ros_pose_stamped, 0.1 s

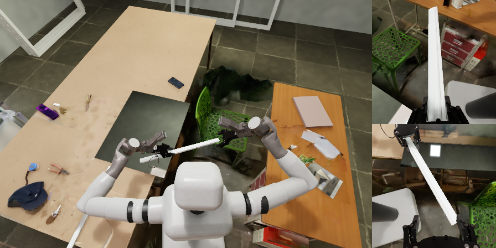R 374 -165 295, 17 61 -77, 96 -28 -1, 70. L 364 108 192, 10 -79 -60, -97 -20 11, 30. Camera -151 45 1288, 54 -3 -84, -6 -100 -1
right_pose: {position: {x: 0.3741, y: -0.1651, z: 0.2952}, orientation: {x: -0.752, y: -0.566, z: -0.268, w: 0.205}}
right_gripper: {position: 0.0698}
left_pose: {position: {x: 0.3637, y: 0.1079, z: 0.1922}, orientation: {x: 0.708, y: -0.547, z: 0.314, w: 0.318}}
left_gripper: {position: 0.0304}

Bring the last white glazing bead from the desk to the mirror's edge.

right_pose: {position: {x: 0.3740, y: -0.1652, z: 0.2950}, orientation: {x: -0.753, y: -0.565, z: -0.268, w: 0.205}}
right_gripper: {position: 0.0702}
left_pose: {position: {x: 0.3496, y: 0.1505, z: 0.1788}, orientation: {x: 0.739, y: -0.529, z: 0.295, w: 0.296}}
left_gripper: {position: 0.0000}
